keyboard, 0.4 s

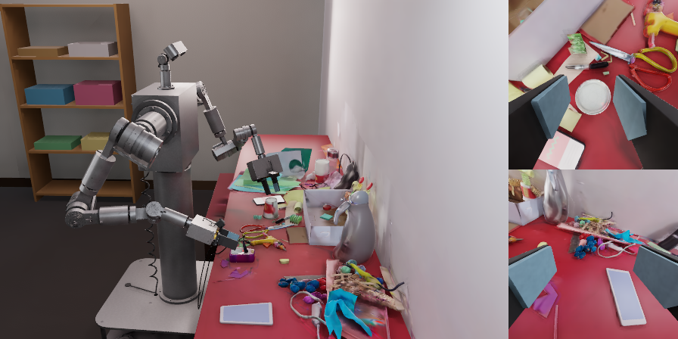R -66 732 1319, 93 36 -11, 0 -27 -96, 82. L 81 778 1862, 30 88 -36, -77 1 -63, 45. Camera 906, 0 34 94, 100 0 0

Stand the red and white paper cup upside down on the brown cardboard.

L> a6 w4 e1
